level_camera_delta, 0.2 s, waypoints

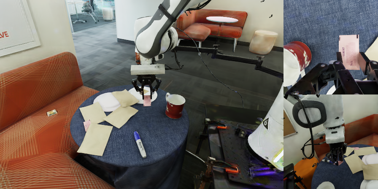R 34 452 657, 7 99 -13, -100 7 4, 34. Camera 579, 1 56 83, 100 -2 0

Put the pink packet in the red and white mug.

R551484509518507502488
